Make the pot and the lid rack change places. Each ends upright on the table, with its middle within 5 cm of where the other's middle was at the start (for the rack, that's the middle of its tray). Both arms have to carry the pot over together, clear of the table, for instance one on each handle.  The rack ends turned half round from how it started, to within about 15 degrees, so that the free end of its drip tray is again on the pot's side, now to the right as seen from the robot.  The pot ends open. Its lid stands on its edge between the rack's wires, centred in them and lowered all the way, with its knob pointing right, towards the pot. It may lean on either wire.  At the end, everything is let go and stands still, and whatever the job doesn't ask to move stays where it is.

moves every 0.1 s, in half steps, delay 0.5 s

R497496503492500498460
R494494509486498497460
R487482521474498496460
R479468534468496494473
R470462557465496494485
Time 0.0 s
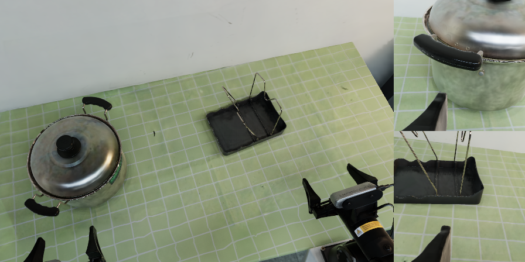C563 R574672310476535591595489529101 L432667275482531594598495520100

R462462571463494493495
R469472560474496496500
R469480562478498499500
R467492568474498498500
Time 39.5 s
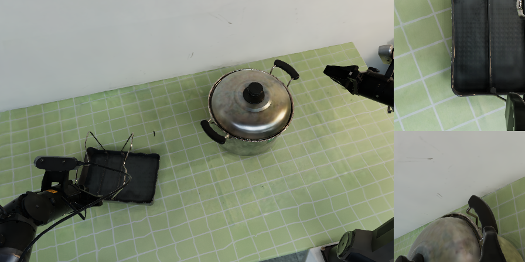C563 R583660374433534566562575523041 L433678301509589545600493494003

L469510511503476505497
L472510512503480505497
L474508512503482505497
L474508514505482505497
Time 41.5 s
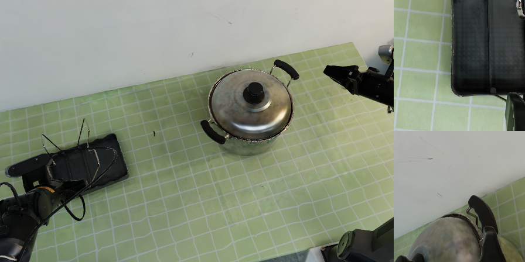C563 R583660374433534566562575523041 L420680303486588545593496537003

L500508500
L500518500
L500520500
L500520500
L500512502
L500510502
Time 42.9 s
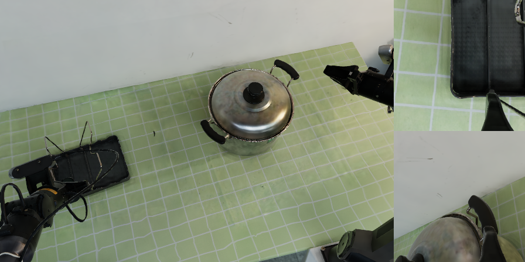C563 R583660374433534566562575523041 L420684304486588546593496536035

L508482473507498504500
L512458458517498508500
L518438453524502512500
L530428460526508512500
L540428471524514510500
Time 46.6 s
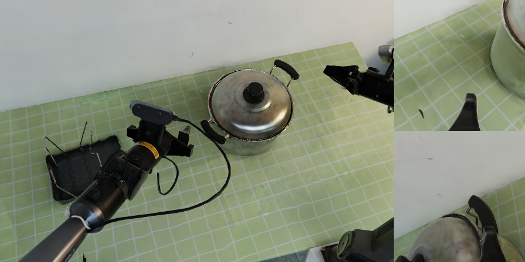C563 R583660374433534566562575523041 L488658335534557575592494462061

L578474527520512493500
L591474532523514491500
L569476523518510492500
L561474521518510492500
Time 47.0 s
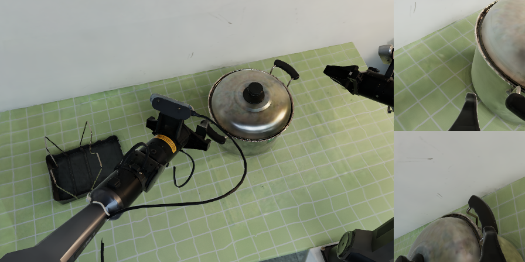C563 R583660374433534566562575523041 L497658339540552575590494456061

L558472522520508493500
L560472523520508493500
L555472517518508494500
L544474513516506494500
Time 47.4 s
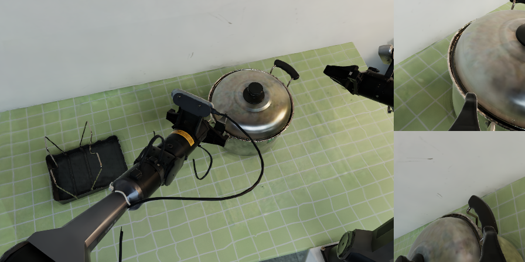C563 R583660374433534566562575523041 L510657344547544576586496449061

L536474511514506495500
L533474510514506495500
L531474509512504495500
L529474507512504495500
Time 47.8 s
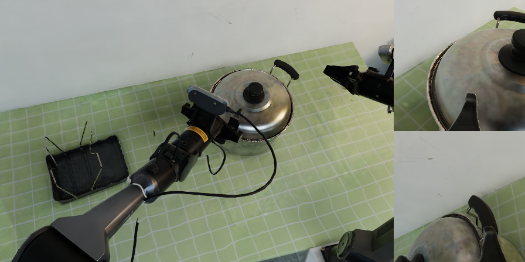C563 R583660374433534566562575523041 L518657347551537577584497445061

L530474505512504495500
L528474505512504495500
L523476506509504496500
L518476502507504496500
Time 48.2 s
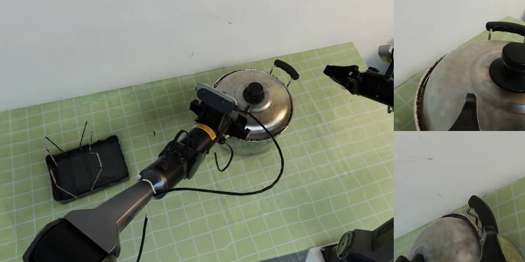C563 R583660374433534566562575523041 L523656349553533578583498444061

L514478501507502498500
L511478498507502498500
L511480498507502498500
L511480498505502497500
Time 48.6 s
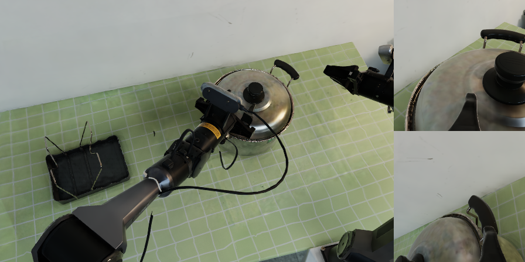C563 R583660374433534566562575523041 L526656351555530578582499443061

L511480498505502497500
L509482498
L505488497
L502492499
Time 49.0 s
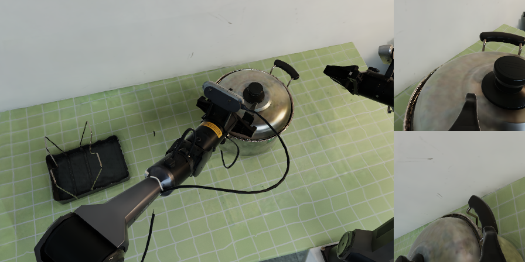C563 R583660374433534566562575523041 L526655351555530578582500442061

L500494500
L500494500
L500496500
hold
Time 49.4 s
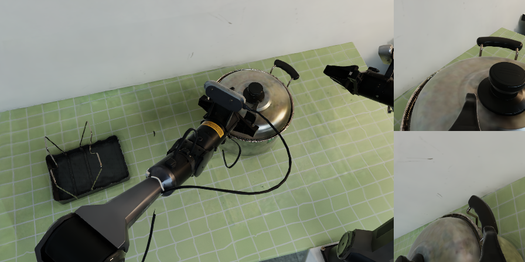C563 R583660374433534566562575523041 L528654351556528578581500442061

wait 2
L506502508505500497500
L514506518508500494500
L527514531513500491500
L535526541515500489500
L537532542515500489500
L534530539513502491500
L526522529510502492500
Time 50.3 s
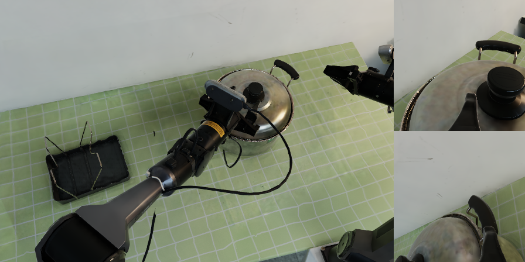C563 R583660374433534566562575523041 L528653351556525579581500442061

L519518523508502494500
L511512513505500497460
L504512507502500499460
L501510502500500500460
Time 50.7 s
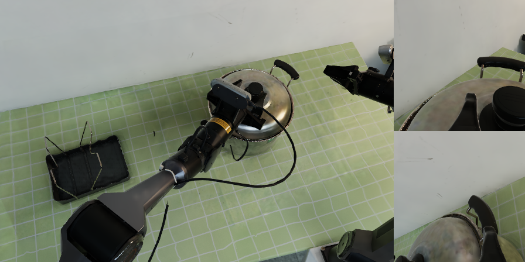C563 R583660374433534566562575523041 L533655358557515581582500442061

L501510502500500500464
L501510502500500500464
L501510502500500500464
L500500500
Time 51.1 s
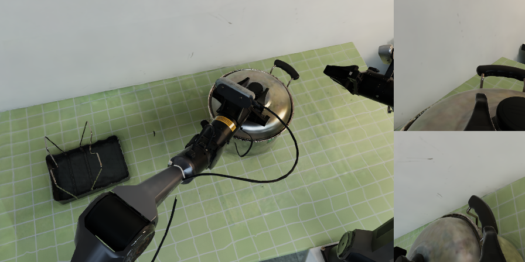C563 R583660374433534566562575523041 L536657361558510581581500442042

L500488500
L500470500
L500454500
L499446498
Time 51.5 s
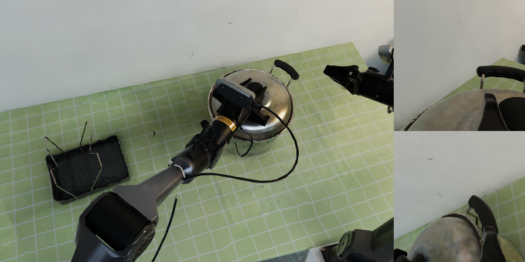C563 R583660374433534566562575523041 L536657361558509581581500442036

L497440497
L497444497
L499448498
L499456498503500495490
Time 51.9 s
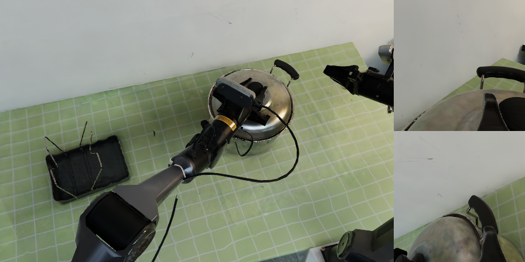C563 R583660374433534566562575523041 L536656362558510581581500442036

L499460498
L499460498503500495490
L499458498505500495490
L498462500505500495490
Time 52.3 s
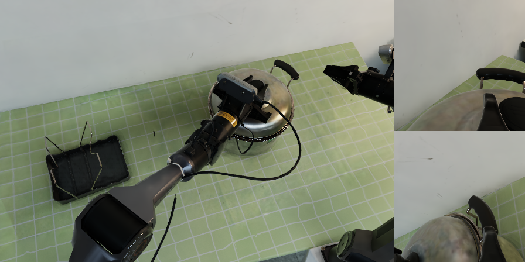C563 R583660374433534566562575523041 L536654362558513580581501441036

L498476500
L500490500
hold
L500504500
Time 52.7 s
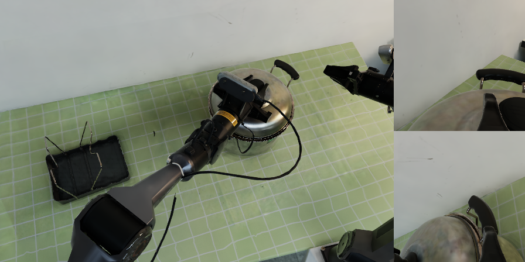C563 R583660374433534566562575523041 L536653361558513580581501441036

hold
hold
hold
hold
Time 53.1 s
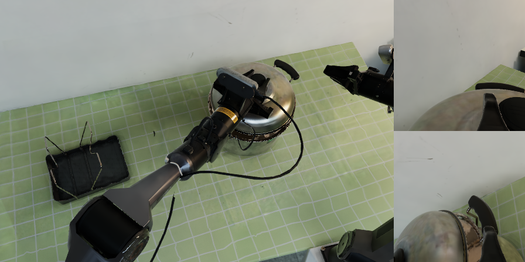C563 R583660374433534566562575523041 L536648361558510581581500442036

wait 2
L485496501498498508490
L470490503499498514490
L444478503498496526490
L423470504498494534490
L431476504499494531490
L428478501499494531490
L423480494496494534490
L424482492494496534490
L416478488495496536490
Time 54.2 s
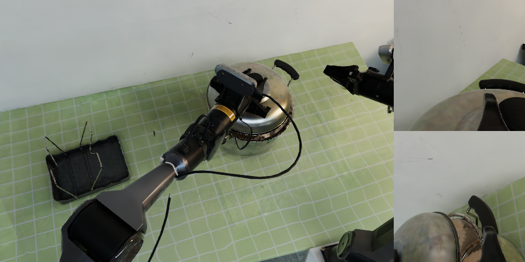C563 R583660374433534566562575523041 L533646361557515581581505442036

L413478485494494534490
L414480481494496535490
L413482477493496537490
L411484475491496537490
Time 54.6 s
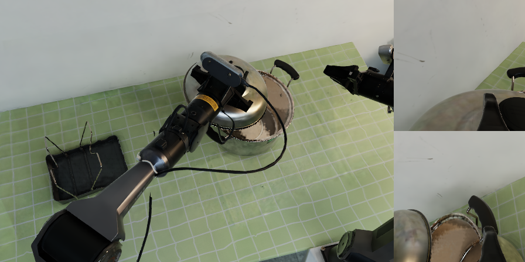C563 R583660374433534566562575523041 L521640361552525582581518444036

L410486472490496535490
L409490468490496535490
L409492466490498535490
L410494464490498535490
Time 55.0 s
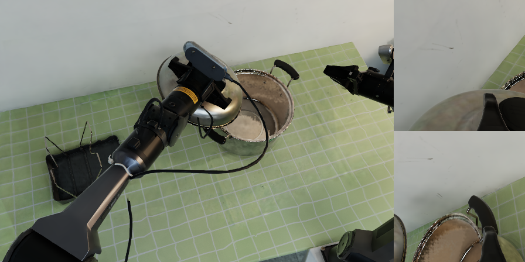C563 R583660374433534566562575523041 L509634358545535582578530445036

L436502476492498527490
L436508474490498526490
L431508469487498528490
L414506463486496532490
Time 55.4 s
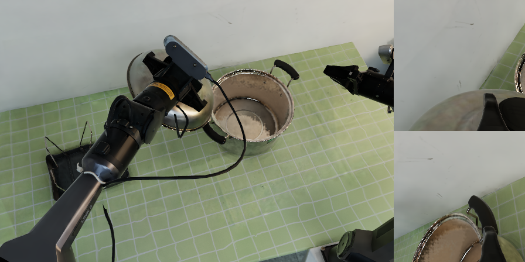C563 R583660374433534566562575523041 L496630354536545581573540445036

L435506472490498524490
L433510472488498524490
L427516468485498527490
L417520461480498530490
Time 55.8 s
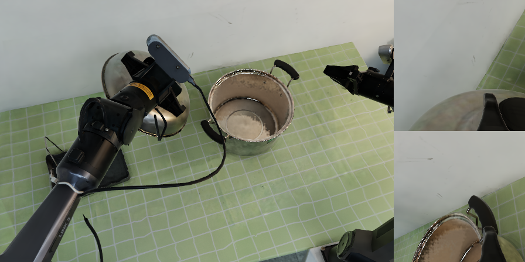C563 R583660374433534566562575523041 L486627349530553579568547443036

L409522460478496532490
L407526459478496534490
L411526460478496532490
L412530462476498531490
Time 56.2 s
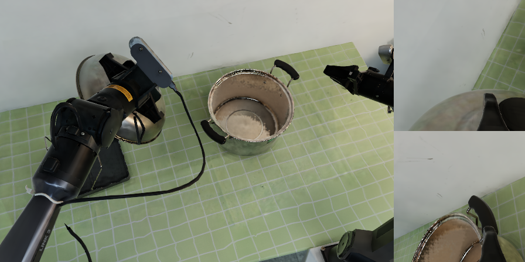C563 R583660374433534566562575523041 L475626344522560577562552442036

L412536464475498529490
L413540467473498528490
L415546469471498526490
L416554472472498524490
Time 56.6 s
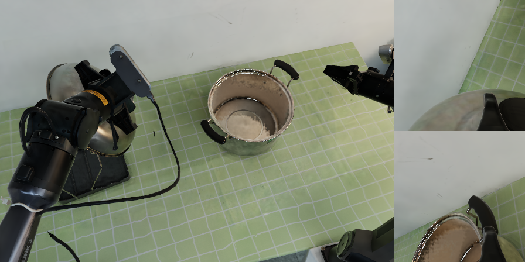C563 R583660374433534566562575523041 L462628338511569571555555438036

L424556475472498522490
L437568481473498516490
L450574484474498512490
L462572487477500509490
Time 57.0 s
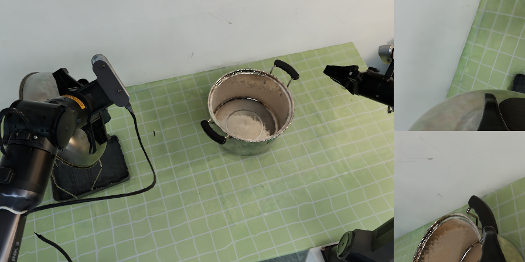C563 R583660374433534566562575523041 L450632333500578563548555432036

L469564491480500507490
L475550494484502506490
L481544495488502505490
L484542496491502504490
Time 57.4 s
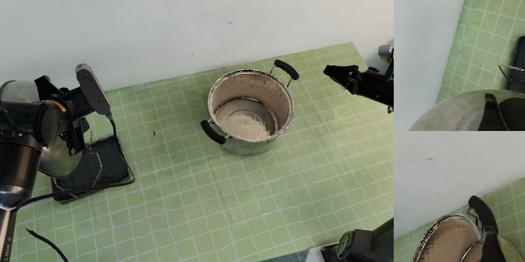C563 R583660374433534566562575523041 L439637330492583555545552427036

L486540499491500502490
L488538499491500502490
L488538497491500502490
L490540498491502502490
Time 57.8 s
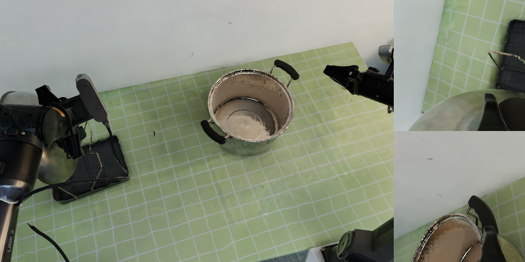C563 R583660374433534566562575523041 L435644329490587549543548424036

L490536498491502502490
L490530498491502502490
L492524498492500500490
L493524496492500500490
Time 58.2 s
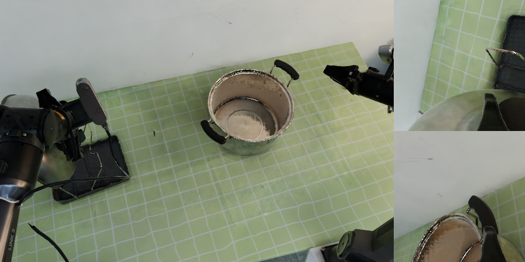C563 R583660374433534566562575523041 L434647328490587548543547423036

L495522497494500501490
L495522497494500501490
L497518497494500501490
L498512500
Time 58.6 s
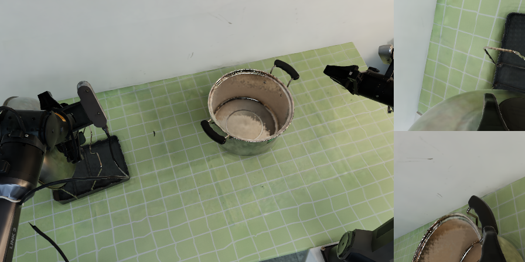C563 R583660374433534566562575523041 L434649328489588547542547422036

L498506500
hold
hold
hold
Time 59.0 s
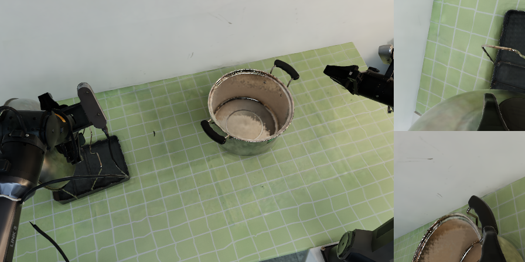C563 R583660374433534566562575523041 L433651328489588546542546422036

hold
L498512500496502499490
L496526499491502496490
L494548501485504494490
L492564500481506491490
L495570497480506491490
L495572497481506491490
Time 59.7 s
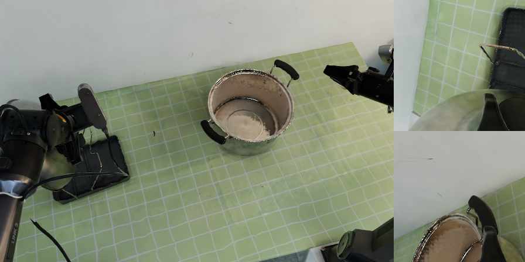C563 R583660374433534566562575523041 L433652328489589544542545421036

L499548498489504495490
L500542500493502496490
L501538502495502497490
L501536502
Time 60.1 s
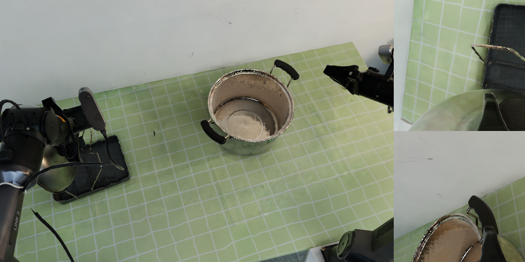C563 R583660374433534566562575523041 L431660328493592538542537417036

L502534500
L502528500499500498490
L501524502
L501520502
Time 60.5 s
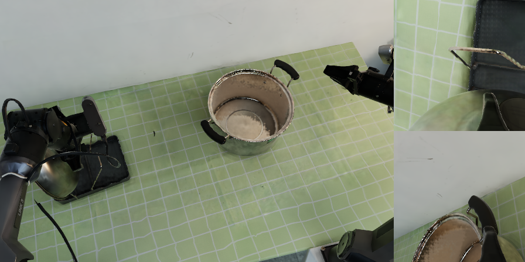C563 R583660374433534566562575523041 L431669328496595530541529413036

L501516502499500498490
L502516500
L502516500
L502518500
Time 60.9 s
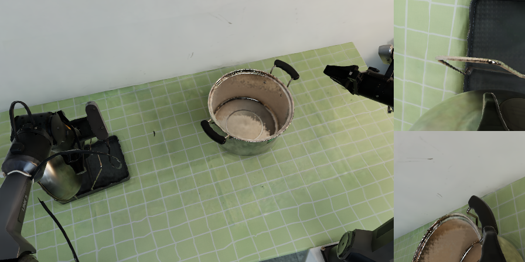C563 R583660374433534566562575523041 L431674327497596528540527413036

L502512500
L500508500
hold
hold
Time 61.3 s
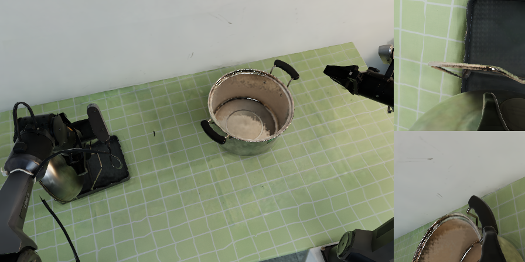C563 R583660374433534566562575523041 L431677328498596527540526412036

hold
hold
L502506500
L502508500
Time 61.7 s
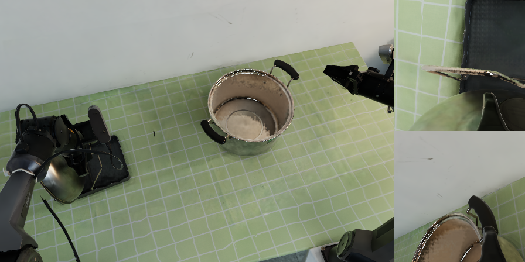C563 R583660374433534566562575523041 L431678328498596527540526412036

L502508500
L500508500
L500508500498500500518
L500508500498500500518
L500508500498500500516
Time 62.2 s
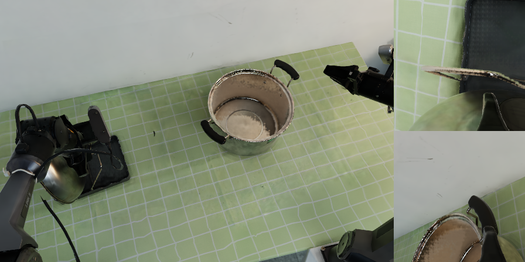C563 R583660374433534566562575523041 L431679328498596528540526412036

L500508498
L500508498
L500506498
L500504498
L501486494
L502472490
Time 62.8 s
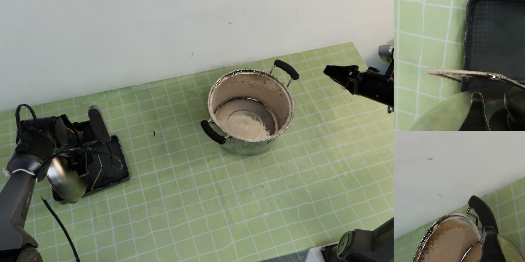C563 R583660374433534566562575523041 L431679328498596528540526412052

L503444480502498500500
L502416474506498499500
L498392465514498501500
L493384459518496502500
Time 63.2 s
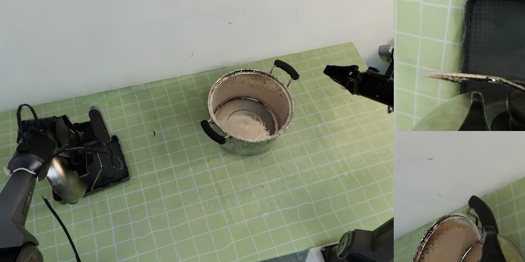C563 R583660374433534566562575523041 L431680328498596527540526412052

L487380450524494504500
L483382444528492505500
L471392433528486505500
L462408425527482507500
